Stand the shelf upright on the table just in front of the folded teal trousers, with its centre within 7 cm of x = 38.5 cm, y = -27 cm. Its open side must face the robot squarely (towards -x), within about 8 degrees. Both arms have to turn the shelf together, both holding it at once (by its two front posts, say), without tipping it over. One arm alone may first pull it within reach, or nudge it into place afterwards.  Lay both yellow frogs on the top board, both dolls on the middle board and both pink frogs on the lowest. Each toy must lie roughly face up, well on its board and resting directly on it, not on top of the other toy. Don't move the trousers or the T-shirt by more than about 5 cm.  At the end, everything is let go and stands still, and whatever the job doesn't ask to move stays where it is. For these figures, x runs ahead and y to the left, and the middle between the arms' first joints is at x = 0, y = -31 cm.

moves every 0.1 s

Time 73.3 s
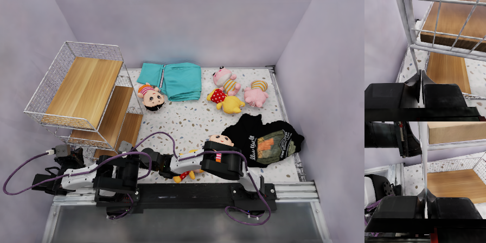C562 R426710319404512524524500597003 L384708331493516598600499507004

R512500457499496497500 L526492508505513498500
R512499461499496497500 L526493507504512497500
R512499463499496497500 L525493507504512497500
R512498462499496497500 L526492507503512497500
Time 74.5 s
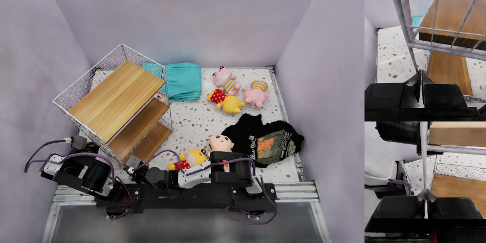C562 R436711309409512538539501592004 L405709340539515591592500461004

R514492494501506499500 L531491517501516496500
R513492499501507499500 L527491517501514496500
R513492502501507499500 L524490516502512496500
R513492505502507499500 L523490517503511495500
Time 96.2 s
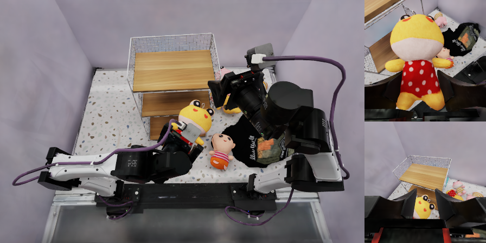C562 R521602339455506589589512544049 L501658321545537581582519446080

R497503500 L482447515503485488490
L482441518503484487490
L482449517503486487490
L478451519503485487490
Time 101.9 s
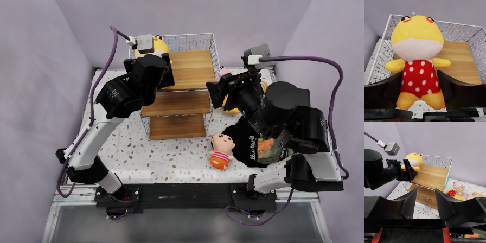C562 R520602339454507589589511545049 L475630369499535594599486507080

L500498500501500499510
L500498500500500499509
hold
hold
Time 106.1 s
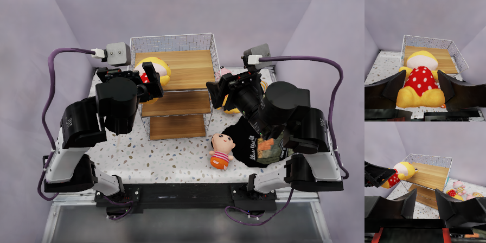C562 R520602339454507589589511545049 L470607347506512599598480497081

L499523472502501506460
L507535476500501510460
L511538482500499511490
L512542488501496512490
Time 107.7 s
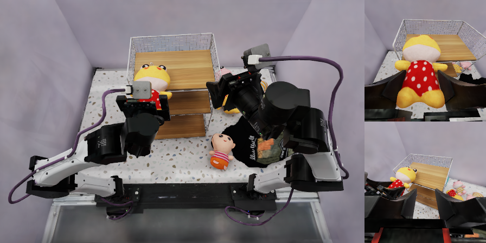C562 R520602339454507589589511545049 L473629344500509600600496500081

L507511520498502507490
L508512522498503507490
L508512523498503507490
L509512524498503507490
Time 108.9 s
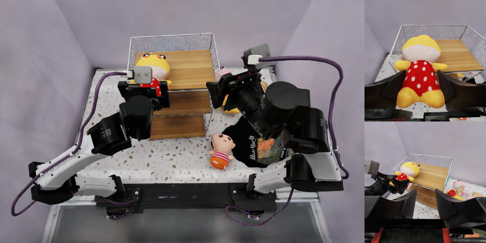C562 R520602339454507589589511545049 L473628353502508600600497498081

L508515468497501506490
L501514471497499506490
L497511481498497506490
L495509485498496506490
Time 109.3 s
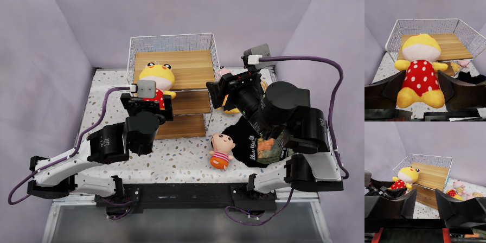C562 R520602339454507589589511545049 L476629344505509599600498495081

L496509488499496506490
L498508488499497505490
L499508490499497505490
L499507493499497505490
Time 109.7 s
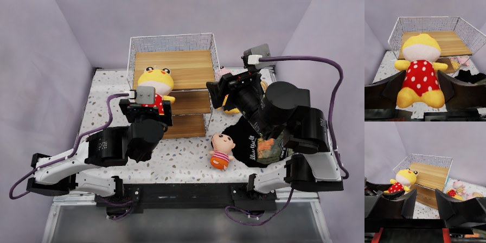C562 R520602339454507589589511545049 L475630339504510599600498496081

L499506493500497505490
L498506493500497505490
L498505492500497505490
L499505493500497505490
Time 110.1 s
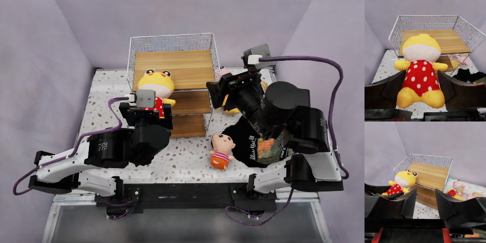C562 R520602339454507589589511545049 L476630337504511599600498496081

L498505496500497505490
L496506499501497506490
L495504501501497506490
L496503501501498505490
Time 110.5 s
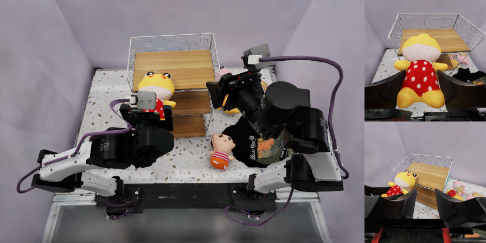C562 R520602339454507589589511545049 L476631336504512599600498496081

L497503501501498505490
L497502501501498505490
L498502501501498505490
L499502501501498504490
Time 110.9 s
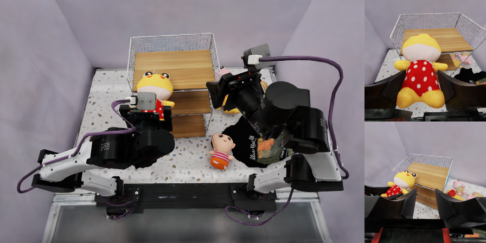C562 R520602339454507589589511545049 L475631336502511599600501498081

hold
hold
hold
hold
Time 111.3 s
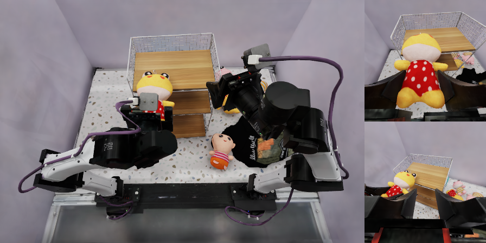C562 R520602339454507589589511545049 L475631336501510599600503499081

hold
hold
R492501506497499505484 L501489504
R485502513493497510484 L501478508
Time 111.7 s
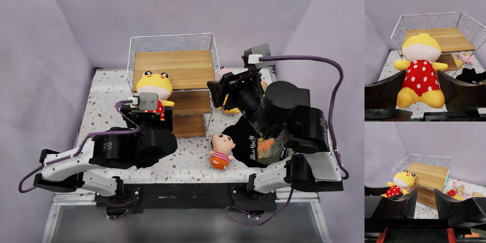C562 R521602339455507589589511545046 L475631336501510599600503499081

R477503518489495513471 L501470521498500498490
R469505518487492515482 L501469531496500498490
R467508512487489514488 L503475534495501499490
R469513510486488512482 L507482537495503499490
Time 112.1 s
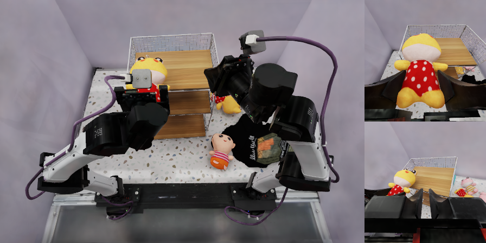C562 R515603348454510588586528542013 L472621345495513599600500505081

R471512509486488513483 L511490539494505500490
R473509509486488514491 L510493543494505499490
R471511510484487514500 L511498544494506498490
R470511511483486516500 L512503544495507496490
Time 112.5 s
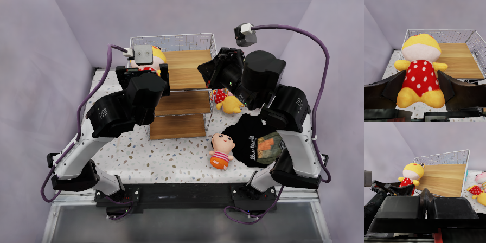C562 R510605354448514584579544542000 L471620358492519598600501508081

R474509507485487513500 L512504534496507496490
R473511506484486514500 L513507528498507496490
R472508506483485516500 L513510524499507495490
R473507509481485518500 L510511519500506495490
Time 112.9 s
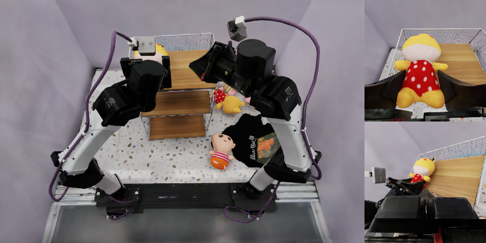C562 R504608359439519577570560540000 L472625367493524597600501507081

R473505511480485519500 L508513515501505496490
R472504509480483520500 L507504507502505496490
R473502505480482520500 L506499503502505496490
R475499504480482520500 L506499503501505497490
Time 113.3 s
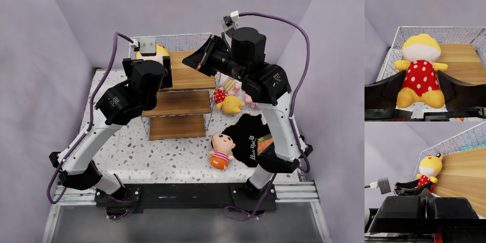C562 R499611366430523567555577532000 L472627369494524597600499506081

R476497505481482520500 L505500503501504498490
R476496506481482520500 L505500503501504498490
R477498506480482520500 L505500503501504498490
R472500508482483518500 L504499502501503499490
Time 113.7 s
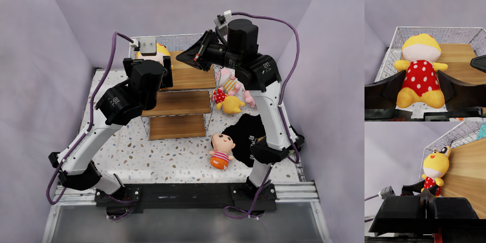C562 R495613371421523556541589521000 L473627370496524597600498505081

R468503510483483517500 L503499501
R464506509489487513500
R466507507493490509500
R470506504497493506500
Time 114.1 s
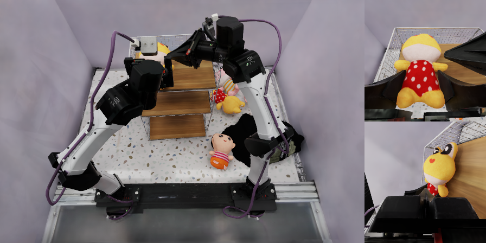C562 R487617377414521546529595511000 L474627370498524597600497503081

R473506502499494505500
R475507501500495503500
R478507501500496502500
R481508502500496502500
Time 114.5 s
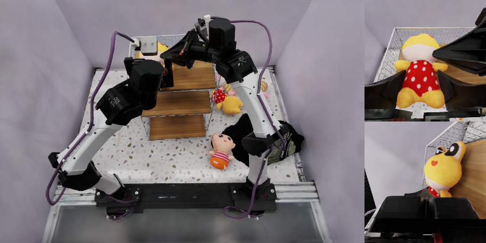C562 R481618378412519543526596511000 L474627370498524597600497503081

R484508501499497501500
R485507501499497501500
R485508501
R484509502
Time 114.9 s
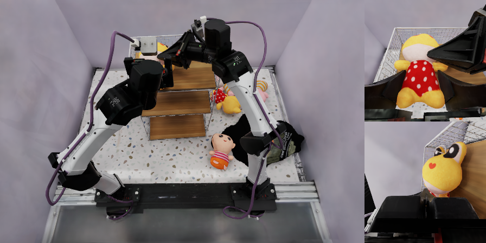C562 R479620379411519543525596511000 L474627370498524597600497503081

R485507501
R489502499
R490501498
R491502498
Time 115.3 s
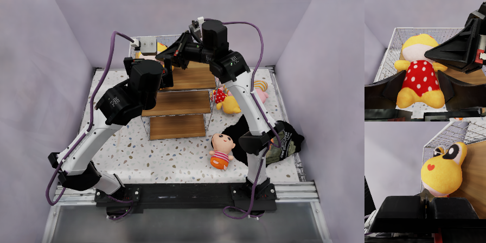C562 R477621379411519542525596511000 L474627370498523597600497503081

R492502498
R492502498
R492502498
R493502499
R495503499
R497503500
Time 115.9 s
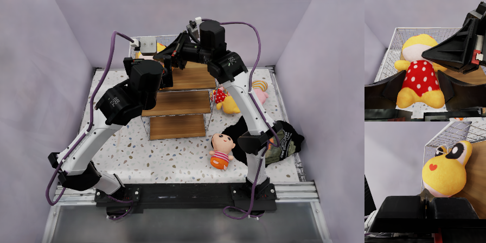C562 R475621379411518541524596511000 L473627370497524597600498504081

R499503500
R500503501
R500503501
R501502501
R501502501
R500502500
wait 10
R500503500 L500502501
R501505500500500499500 L500504501
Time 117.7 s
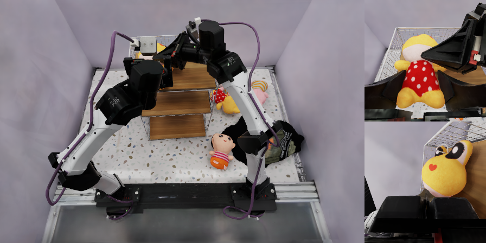C562 R474622379410518541524596511000 L473627370497524597600498504081

R501506499 L500505501
R502505498501500497500 L501505501
R503505498500500497500 L502505502500501500514
R503505499500501497500 L502505501499501500508
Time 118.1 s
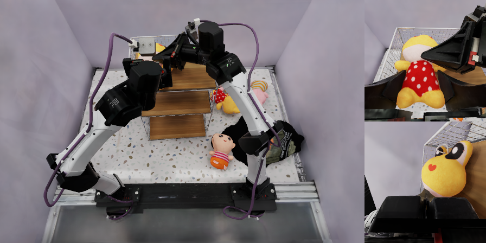C562 R474622379410517540523596512000 L473627370497523597600497504081

R503505499500501497500 L503505501499501501508
R503505499500501497500 L502505502
R503505499500501497500 L501505502
R503505499500501497500 L501505502
R503505499500501497500 L502505502
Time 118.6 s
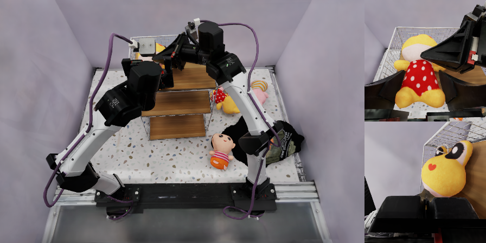C562 R474622379410517540524596512000 L473628370498523597600497503088

R503504499 L502504502
R503504499 L501503502
R502504499 L501502502
R501504499 L501501501
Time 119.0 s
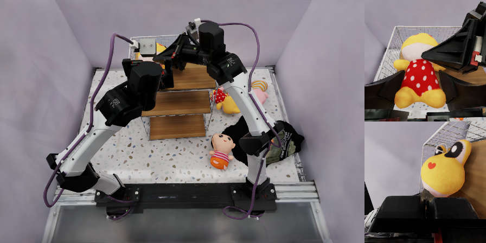C562 R475622379411518541525596513000 L473628370498523597600497503088

R500503500 L501501501
R500502501
R499502501
R499502501
R499502501
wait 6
L501497492501500499500
L501494484503500499500
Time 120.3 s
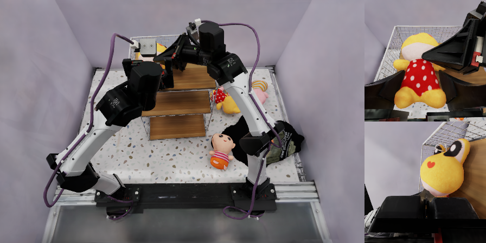C562 R475623378411519541526596512000 L473629370498523597600498503088

L500491476504500500500
L499487467505499499500
L496483464506500499500
R501501503 L491481465506499498500
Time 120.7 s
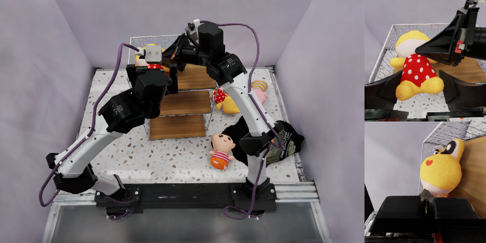C562 R474623377410519540526596513000 L477628364499520598600500502089

R502501504 L487482469506498498500
R502501505 L486483476505498497500
R503501506 L487485479504498497500
R503501507 L487485480504498497500
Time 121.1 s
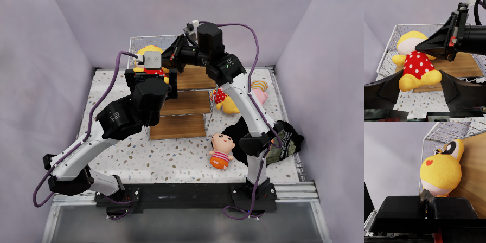C562 R474623376410519538525596513000 L477626360498517598600500502089

R503501507 L488485480504498497500
R503501507 L487485479504498497500
R503501508 L487485479504499497500
R504502508 L486486480503499497500
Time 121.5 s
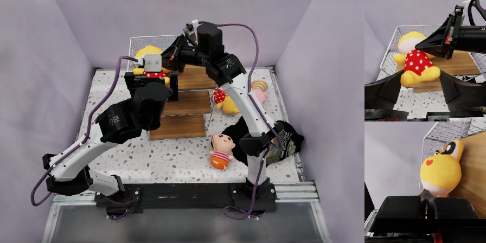C562 R473623376409519538525596513000 L477625357498515599600500502089

R504501508 L486487482503498497500
R504501509500503499500 L486488485502498497500
R504501509500503499500 L486489488502498497500
R504501509500503500500 L487490489502499497500
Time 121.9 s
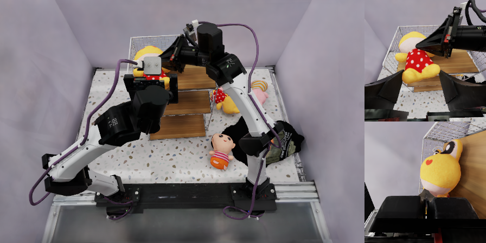C562 R474623376409519538525596512000 L477624355498514599600500502089

R503501509 L487490490502499497500
R503501509 L487490491502498497500
R503501508 L487492493501498497500
R501501506 L489495496501497499500
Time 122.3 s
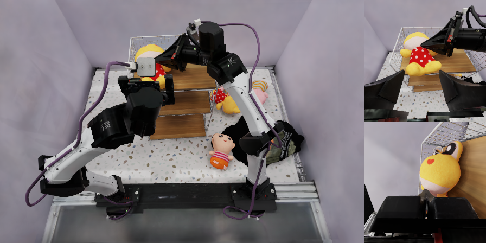C562 R475623378411520541526596511000 L475622353498513599600498502089

R498500501 L496498499
R495499495
R495498494 L504501501
R496498495 L505500501
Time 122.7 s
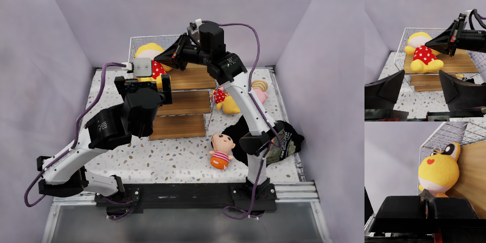C562 R475624380412520542527596511000 L473622352496512599600498504089

R497497494 L505501502
R498497494 L504500501
R498497494 L503500501
R498497494
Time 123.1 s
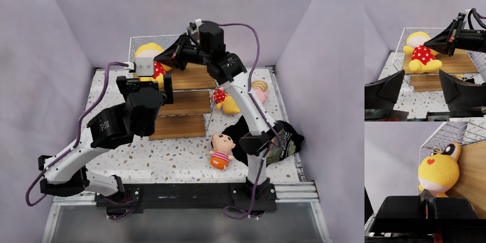C562 R475624380412519542527596511000 L473622352496512599600498504089

R498497494
R498497495
R499498495
R500498497
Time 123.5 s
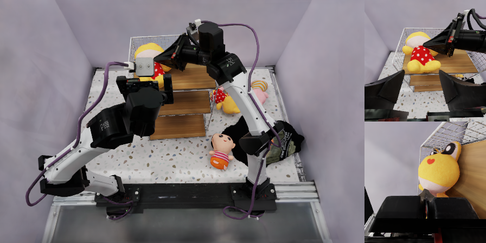C562 R475624380411519542526596511000 L474622352496513599600498504089

R500498497
R500498498
R501498498
R501498498
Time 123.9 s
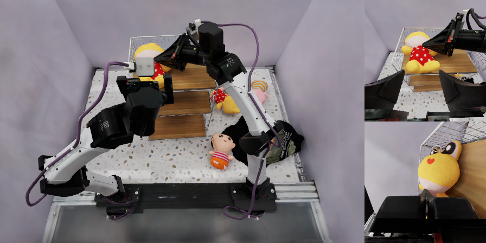C562 R475624379411519542526596511000 L474622352497513599600498503089

R501498499
R501498499
R507492496
R513487493
R518483487501500501500
R521479483503500503500
R519478483504501504500
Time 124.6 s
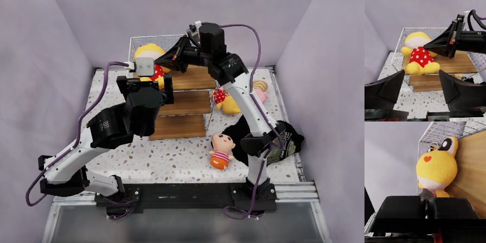C562 R477624376411522540528596509000 L474622352497513599600498503089

R520475482505501505500
R518472485506501506500
R516472489507501507500
R516469491508501507500
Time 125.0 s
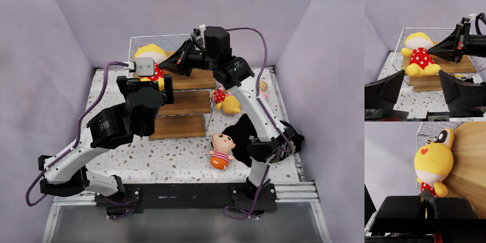C562 R480624372411523539528596507000 L474622352497513599600497503089

R516467491509501508500
R516466491509501508500
R516466490509501508500
R516464490510502509500
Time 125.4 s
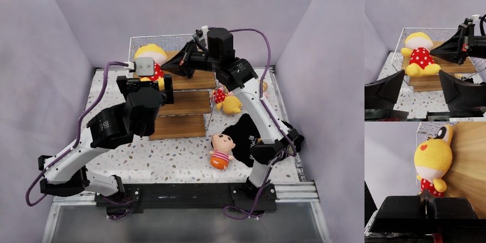C562 R481624370411523539527596507000 L474622352497513599600497503089

R514465492510502508500
R512467494510502508500
R510467497510502508500
R510470498509502507500
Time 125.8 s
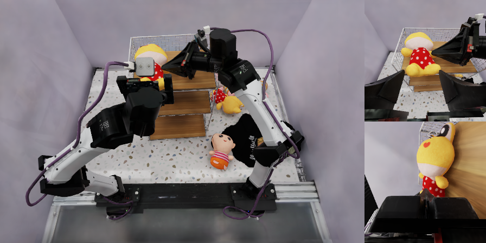C562 R482622369410521539526596508000 L474622352497513599600498503089

R510471498509502507500
R510470498509502507500
R509472497508501506500
R506478498506501505500
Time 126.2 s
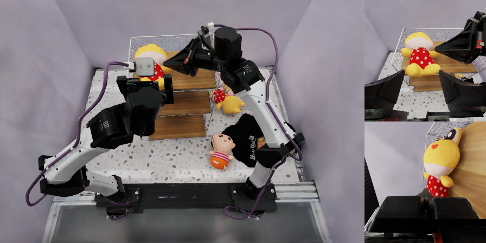C562 R484617369410516541522597512000 L474622352497513599600498503089

R502487499504500503500
R500494500
R499498501
hold
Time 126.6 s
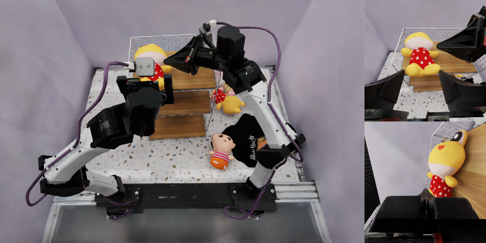C562 R485615369410513541520597515000 L474622352497513599600498503089

hold
hold
hold
R499503502
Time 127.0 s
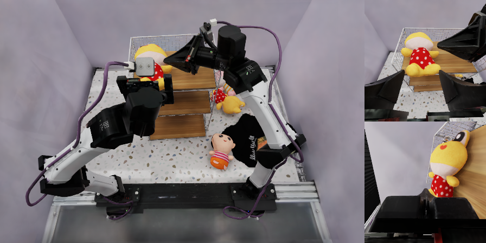C562 R485614368410512541520597516000 L474622352497513599600498503089

R499504502
R499505502
R499504502
R511493508504504500530
R524482513509507500530
R540469518516511500540
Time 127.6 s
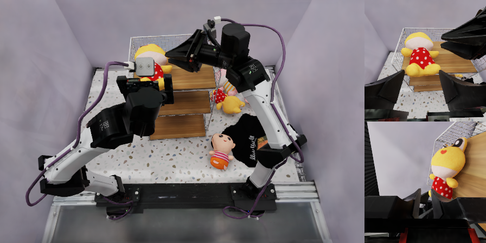C562 R489611371411509545519596518031 L474622352497513599600498503089

R550462519521514499531
R549468517520513496540
R546475513518512495540
R542479509517511494526
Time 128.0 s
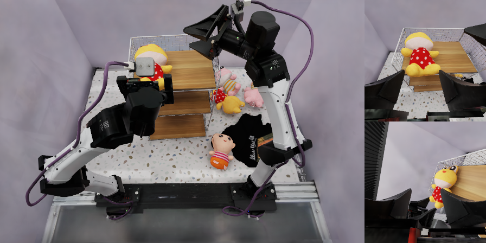C562 R504600379419499558523592533082 L474622352497513599600498503089

R540493512513510491511
R541499513512510489500
R542500512512509488500
R529503508508506490500
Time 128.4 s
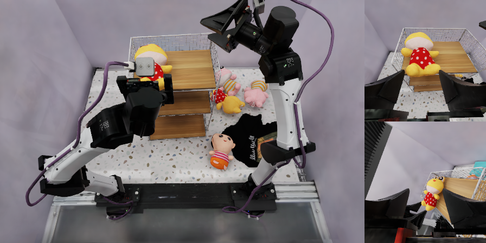C562 R518598385426498568534585540087 L474622352497513599600498503089

R525512510505504489500
R523519513503503488500
R526528520502504486500
R522527520500504488500
